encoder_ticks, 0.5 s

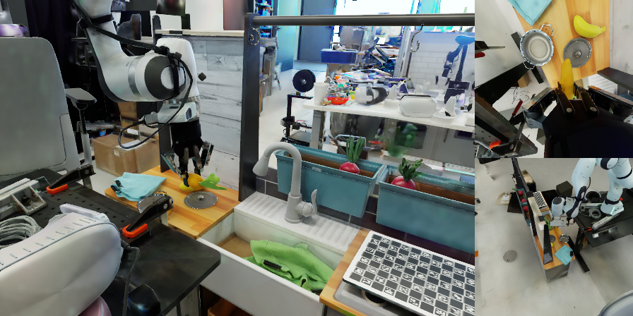R joints 9 38 -9 -124 -4 161 113, 536 -11 112, -2 -11 -99, 96 -28 1, 27. Camera 18 -554 497, 73 56 -40, 61 -80 0
2155,2479,1948,632,2000,3882,3338,27

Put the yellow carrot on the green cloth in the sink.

2093,2452,1923,605,1972,3913,3190,0
